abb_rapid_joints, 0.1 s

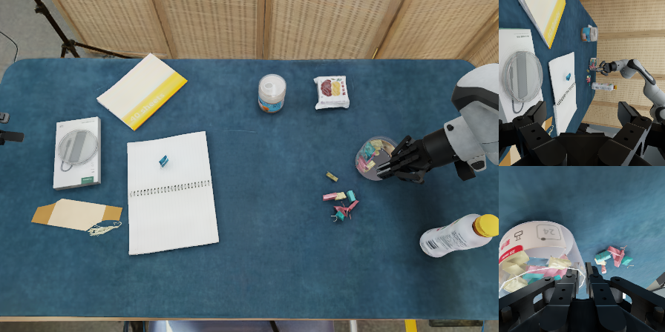R joints -19 36 -1 -104 37 108 12, 547 -310 65, -17 66 -73, -96 5 27, 8. L joints 39 65 16 -55 -64 58 2, 551 536 158, 7 -96 -26, 2 -26 97, 85. Camera 234 -14 824, 37 3 -93, 7 -100 -1
T_ROB_R: MoveAbsJ [-19.0,36.3,-0.6,-104.0,36.7,108.4,12.0], vmax, fine, tool0;
T_ROB_R: g_MoveTo 7.8;
T_ROB_L: MoveAbsJ [39.0,65.2,16.1,-54.7,-64.2,58.1,2.4], vmax, fine, tool0;
T_ROB_L: g_MoveTo 85.0;

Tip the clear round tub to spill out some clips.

T_ROB_R: MoveAbsJ [-19.3,36.4,-0.3,-104.2,37.6,109.3,11.2], vmax, fine, tool0;
T_ROB_R: g_MoveTo 0.1;
T_ROB_L: g_MoveTo 84.8;
